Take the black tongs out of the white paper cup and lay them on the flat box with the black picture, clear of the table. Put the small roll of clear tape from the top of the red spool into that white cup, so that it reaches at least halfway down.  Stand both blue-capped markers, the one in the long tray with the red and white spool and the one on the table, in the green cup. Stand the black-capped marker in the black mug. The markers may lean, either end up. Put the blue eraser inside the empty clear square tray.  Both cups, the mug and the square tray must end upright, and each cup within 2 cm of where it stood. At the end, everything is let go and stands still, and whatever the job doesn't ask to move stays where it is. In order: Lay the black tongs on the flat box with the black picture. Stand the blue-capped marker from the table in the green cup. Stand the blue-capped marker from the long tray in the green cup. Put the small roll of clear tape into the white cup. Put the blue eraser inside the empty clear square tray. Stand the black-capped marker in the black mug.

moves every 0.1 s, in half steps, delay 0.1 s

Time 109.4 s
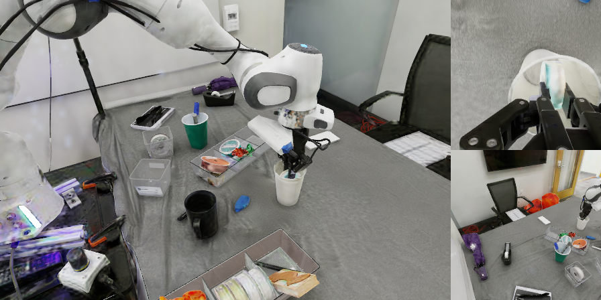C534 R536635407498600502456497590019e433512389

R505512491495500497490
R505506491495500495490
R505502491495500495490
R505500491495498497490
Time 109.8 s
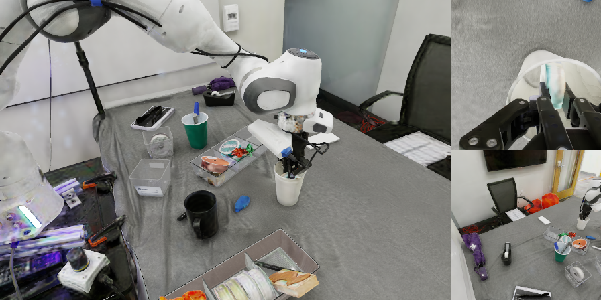C534 R536636407499600502456497590019e434513389

R501500490495498497514
R497502490495498497509
R497502490495498497509
R493502491
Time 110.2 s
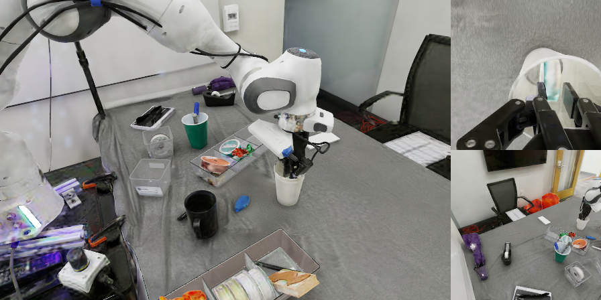C534 R537636407500600502456498590028e434513389

R493502491
R491502493
R491502493
R491502493
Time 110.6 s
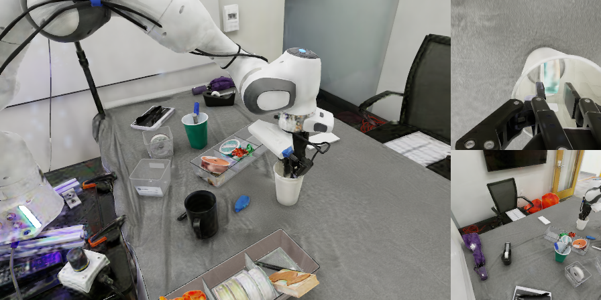C534 R536637407500600501455499589028e434513389

R491500493
R493498495
R494494499
R494494499
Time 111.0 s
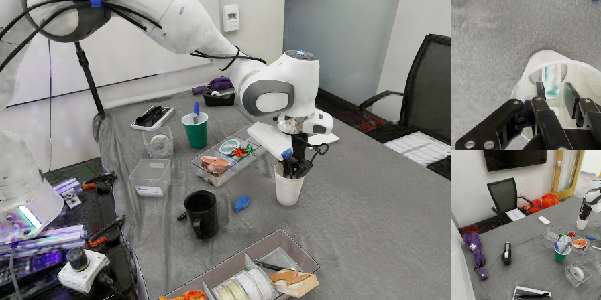C534 R536637406500600501455499589028e434513389

R494494499
R496494499
R498494500
R500496502
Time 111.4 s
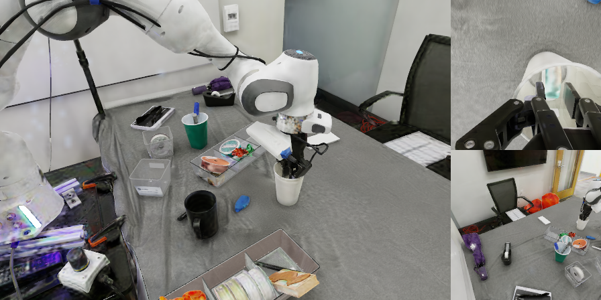C534 R535637406500600500455500589028e433512389

hold
hold
hold
hold
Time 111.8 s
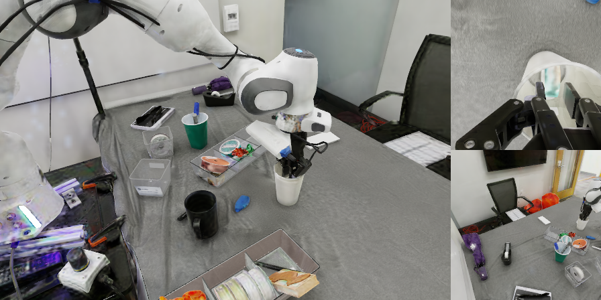C534 R535636406500600500455500589028e433511389

hold
R500480500
R500460500
R498418498
R490384499
R455358496499494504500
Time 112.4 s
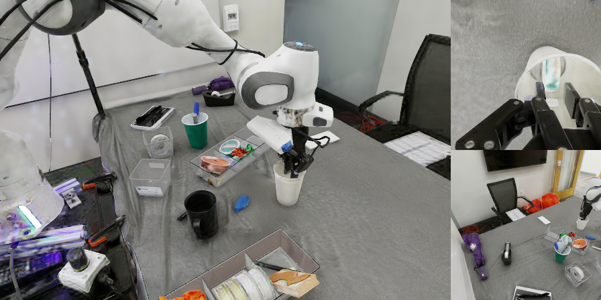C534 R537626406502600500455501589028e429506389

R423344495501488506500
R390372495501472506530
R370402494503458506530
R370464492503448506527
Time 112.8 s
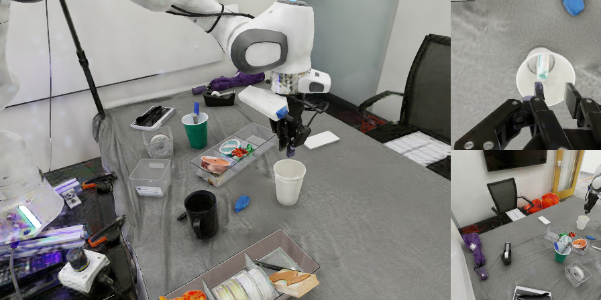C534 R528608405502600498448503585039e420496389

R375514489503446506518
R392576491505442503509
R406622493504440501500
R423642495504444499500
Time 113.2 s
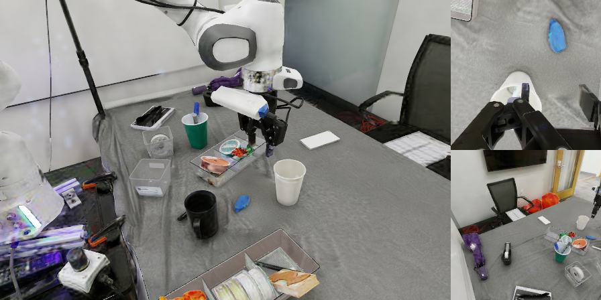C534 R511614403500600498428501569057e412489387

R437646497504450499500
R460620502506460499500
R478598505506468499500
R499558506506478499500
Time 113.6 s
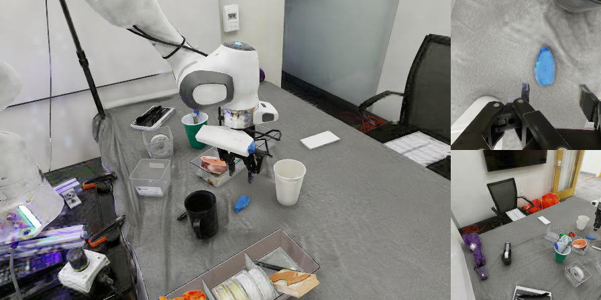C534 R500635402499600498415500553057e415491386

R511530507506486497500
R517510508504490497500
R519504507504492497500
R517504508504494499500
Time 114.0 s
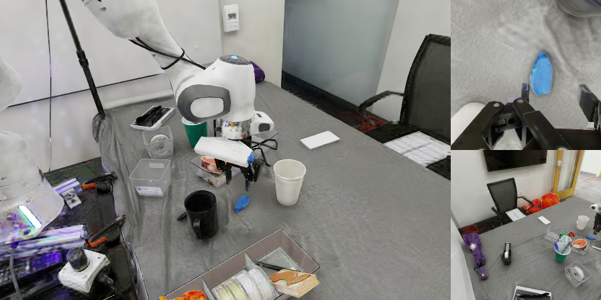C534 R500637402499600498413500550057e416492385

R517504508504494499500
R517504506504496499500
R517504504
R512506502
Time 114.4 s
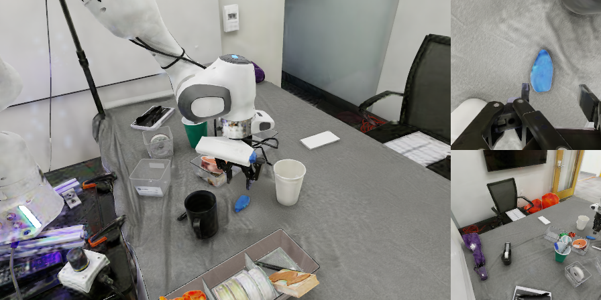C534 R501637402500600499412500548057e417493385

R508506503
R505504503
R500502502
hold
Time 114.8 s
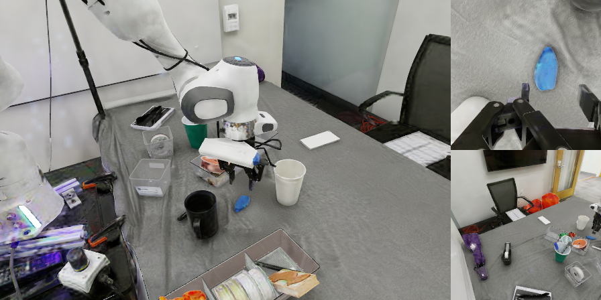C534 R502638403500600500412500548057e418494384

hold
R496496501
R496496501
R496496501
R496496501
R496496501
R496496501
R496496501
R496496501
R496496499
R496498499
R496498499
R496514499
R496532499
R496558499
R500580498
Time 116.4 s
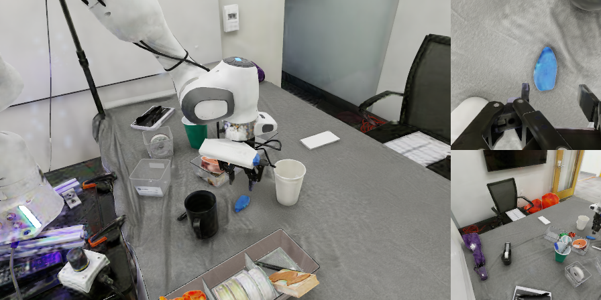C534 R501640403499600500412499548057e420495384

R504590497
R507590495
R514576496
R518562497
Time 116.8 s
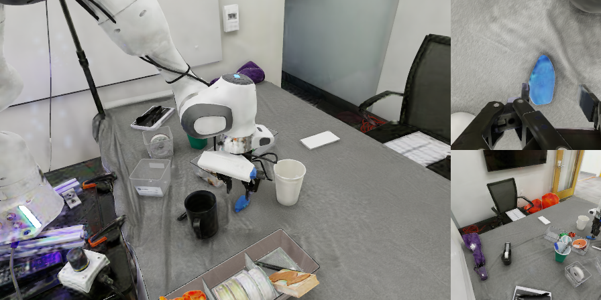C534 R499650403498600501412497548057e424499384

R522548497
R522540497
R520532497
R520526497
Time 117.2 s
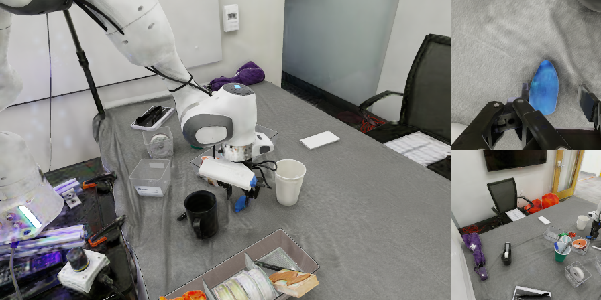C534 R500653403498600501412497548057e426502384

R518522497
R518520497
R516518496497502494460
R516518496497502496460
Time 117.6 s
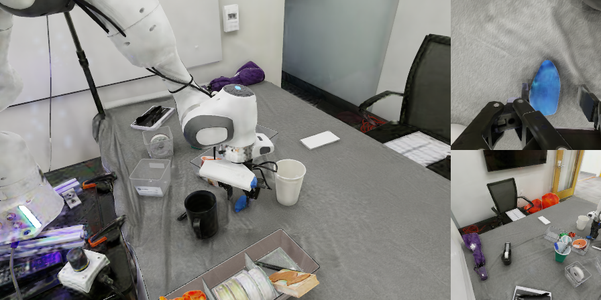C534 R500654402499600501412499548050e426502384

R512518498497502496460
R510514499498502498460
R504510501500500500464
R504508501500500500468
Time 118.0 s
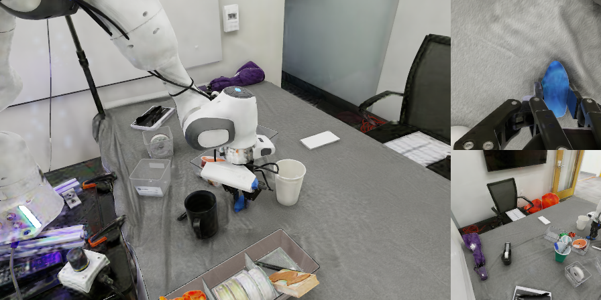C534 R501655402500600500413500549031e427503385

R504508501500500500468
R504508501500500500468
R504508501
R504506501
R504506501
R504506501
R504504501
R504500501
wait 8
R504478501
R504458501
R499416504502502500490
R487376506502506502490
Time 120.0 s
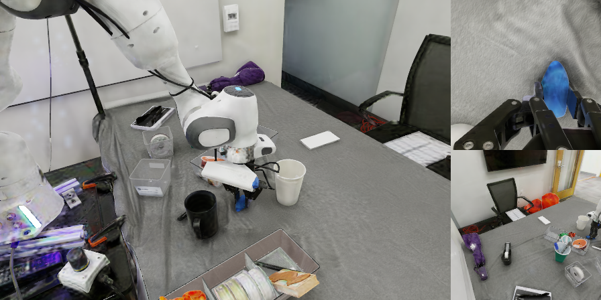C534 R503653402501600500413501548031e425501385

R465336509501510504490
R443310510503514504490
R398320519503520506490
R358340524503524506490
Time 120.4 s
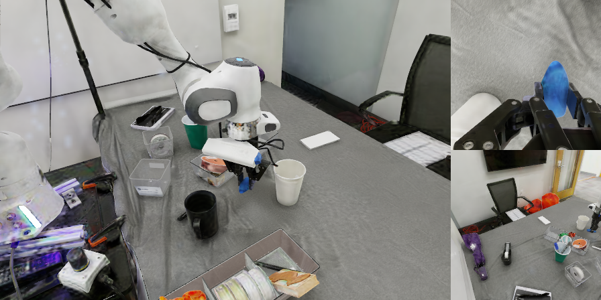C534 R504632405503600500415502553031e415492386

R313384535501528506490
R284420541501530506490
R266454545499532506490
R262472546499532504490
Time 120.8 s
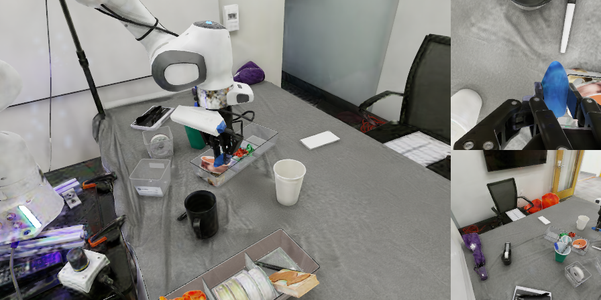C534 R478619414499600500425499566031e392479390

R268492545498532500490
R275506540499532496490
R298524531499530496490
R319536520497526494490
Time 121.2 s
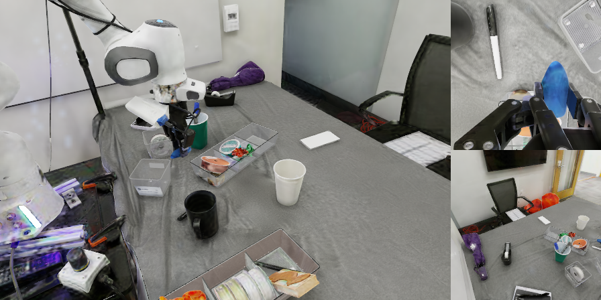C534 R449622425498600501435498576031e376474393

R361538505497520494490
R395536499497516496490
R436522489497510496490
R464510485500508498490
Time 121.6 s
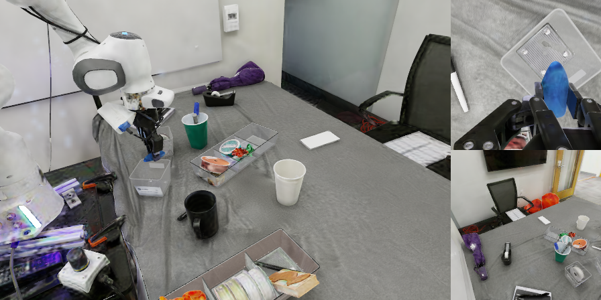C534 R435627427499600500440499580031e370473395

R480500485
R484498486
R484498486
R484498486
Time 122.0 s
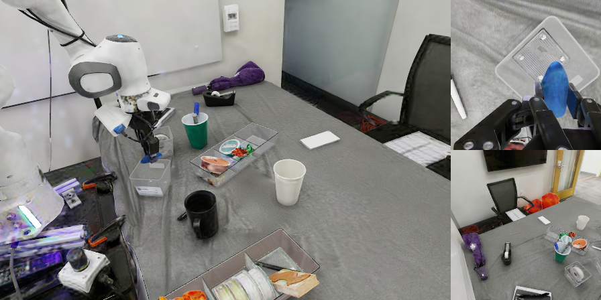C534 R434628427499600501442499581031e369473395

R486496488
R490494489
R495494493
R499496494
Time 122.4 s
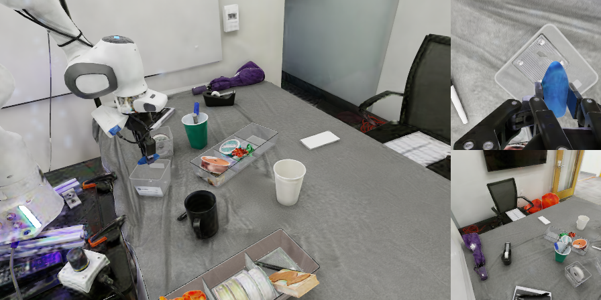C534 R432627425500600500442500582031e367473395

hold
hold
hold
hold
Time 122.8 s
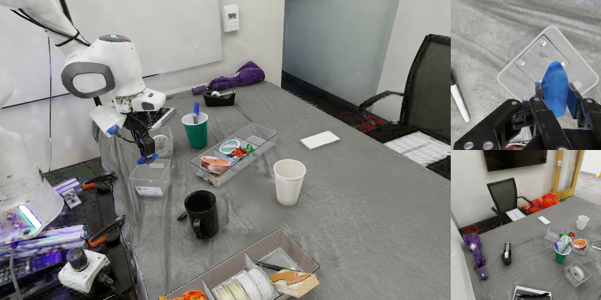C534 R432627425501600500442500581031e366473395

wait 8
R501502504
R501502504
hold
hold
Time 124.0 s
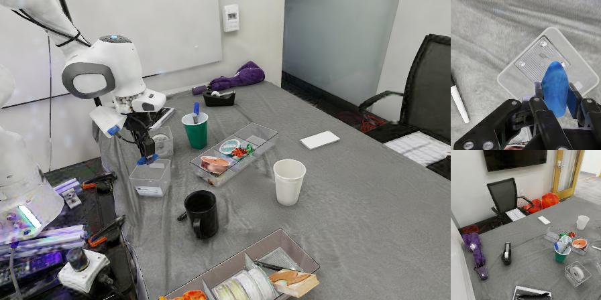C534 R432627425500600500442500581031e367473395

hold
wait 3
R502516500
R502532500
R504554501
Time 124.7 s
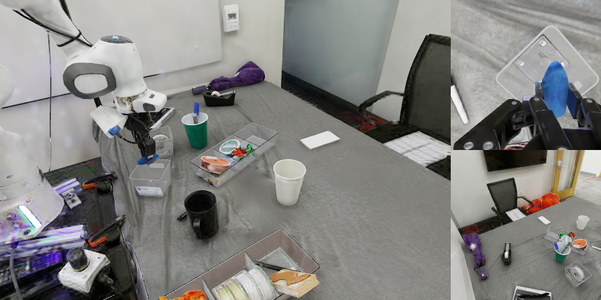C534 R432628425499600500442499581031e370473395

R508570503
R507580505
R504584512
R500578514
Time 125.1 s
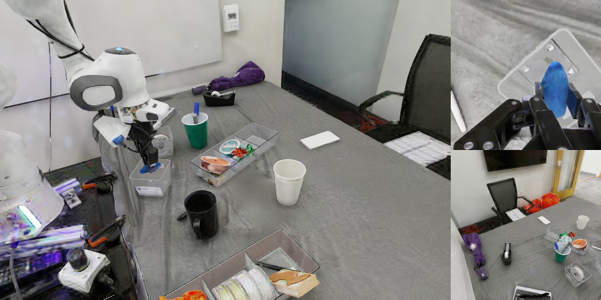C534 R433637424500600498440502580031e383476395

R500570514504504501490
R496560517
R497548519
R499538518
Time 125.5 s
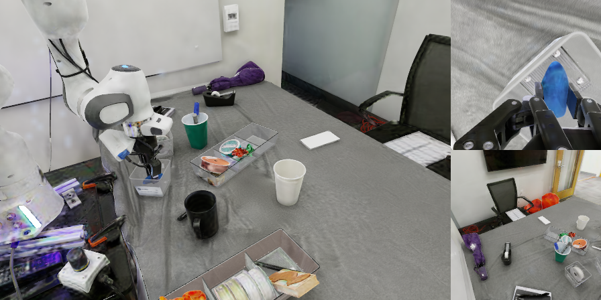C534 R433647423498600499441500580031e397481397

R498530516
R498518514
R498510512
R498504512
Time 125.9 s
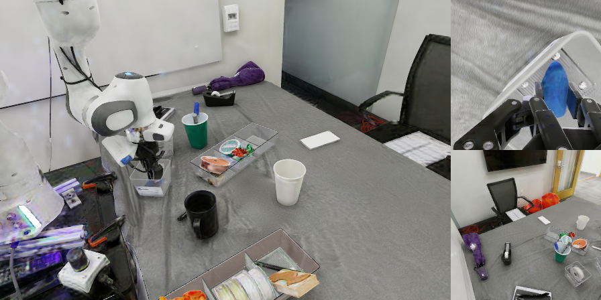C534 R433650424498600499441500581031e401483399

R499500510503502495490
R495498511503502495514
R493498509503502495508
R491500507502502498508
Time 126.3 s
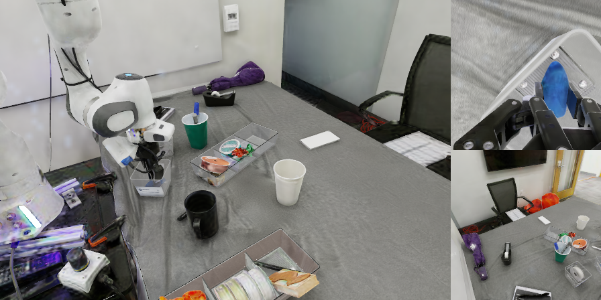C534 R434650424499600499441500581036e402484400

R491500505
R491498505
R491498505
R493498505
